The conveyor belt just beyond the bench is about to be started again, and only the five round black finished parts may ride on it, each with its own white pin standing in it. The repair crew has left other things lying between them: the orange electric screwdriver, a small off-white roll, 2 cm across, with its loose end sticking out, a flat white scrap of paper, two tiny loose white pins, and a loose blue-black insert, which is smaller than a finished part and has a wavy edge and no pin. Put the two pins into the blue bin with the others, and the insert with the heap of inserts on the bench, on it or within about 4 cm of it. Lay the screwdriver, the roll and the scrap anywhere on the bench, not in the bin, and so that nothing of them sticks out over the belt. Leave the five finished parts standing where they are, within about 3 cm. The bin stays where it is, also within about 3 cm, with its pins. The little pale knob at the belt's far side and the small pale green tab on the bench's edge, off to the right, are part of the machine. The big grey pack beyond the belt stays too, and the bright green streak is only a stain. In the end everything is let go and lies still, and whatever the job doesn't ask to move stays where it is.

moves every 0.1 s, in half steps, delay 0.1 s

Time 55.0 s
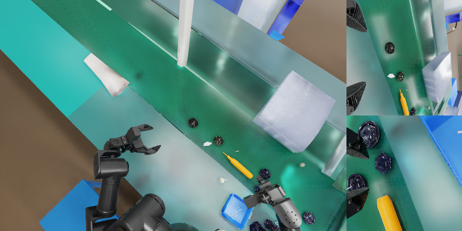C570 R622801254521596519454493589055e611724159 L483752313575558533541499409093e432734211

R492508470491476495500e510492490
R494506478491480497500e506494494
R497502486494486497500e506494497
R503500491499494499500e504496496
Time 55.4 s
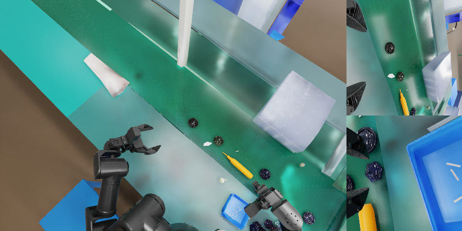C570 R620803249520597516440499580055e613723157 L483752313575558533541499409093e432734211

R501498496e503498497
hold
hold
hold
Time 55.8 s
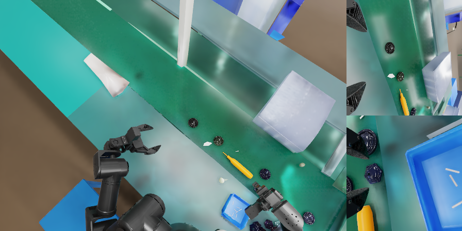C570 R620803248521597516439500579055e613722157 L483752313575558533541499409093e432734211

hold
R501506501500494500500
R503512503500492500500
R507514501499492499500
R504512504500492500500
R503508506500494500500
